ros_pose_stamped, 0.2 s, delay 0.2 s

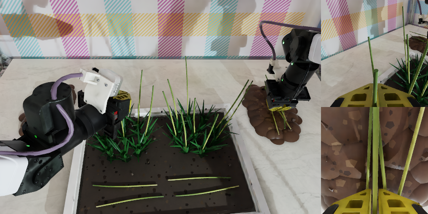R 477 -342 34, 16 -1 -99, -3 -100 0, 5. L 375 73 182, 79 -58 -19, -60 -80 -7, 3. Camera -30 -1 585, 68 -1 -73, -1 -100 0
right_pose: {position: {x: 0.4765, y: -0.3422, z: 0.0341}, orientation: {x: 0.996, y: -0.014, z: 0.083, w: 0.002}}
right_gripper: {position: 0.0054}
left_pose: {position: {x: 0.3754, y: 0.0732, z: 0.1816}, orientation: {x: 0.725, y: -0.266, z: 0.610, w: 0.177}}
left_gripper: {position: 0.0030}

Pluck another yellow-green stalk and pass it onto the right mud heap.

right_pose: {position: {x: 0.4748, y: -0.3418, z: 0.0280}, orientation: {x: 0.996, y: -0.014, z: 0.083, w: 0.002}}
right_gripper: {position: 0.0204}
left_gripper: {position: 0.0004}
